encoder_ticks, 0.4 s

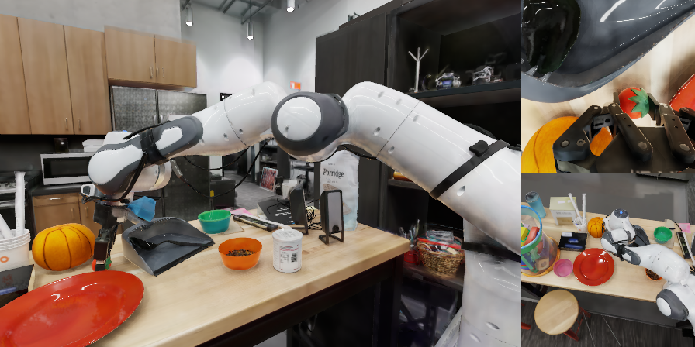R joints 21 56 14 -59 -3 125 -39, 708 423 22, 8 21 -97, -93 37 0, 43. Camera -28 519 344, 75 -65 -15, -65 -76 -1
2285,2683,2204,1379,2017,3470,1600,43

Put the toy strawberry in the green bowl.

2251,2578,2208,1310,2030,3428,1605,3
